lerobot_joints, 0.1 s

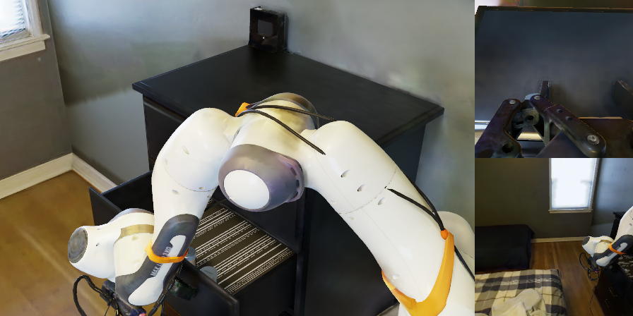R joints 32 43 -10 -104 -38 119 140, 554 82 -295, -3 -70 -72, 100 -1 -3, 76. Camera -290 695 678, 63 -58 -52, -68 -74 0
{"j1.pos": 31.8, "j2.pos": 43.5, "j3.pos": -9.8, "j4.pos": -103.9, "j5.pos": -38.1, "j6.pos": 118.8, "j7.pos": 139.7, "grip.pos": 86}

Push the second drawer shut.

{"j1.pos": 30.9, "j2.pos": 42.0, "j3.pos": -12.4, "j4.pos": -107.3, "j5.pos": -42.1, "j6.pos": 123.0, "j7.pos": 140.4, "grip.pos": 86}
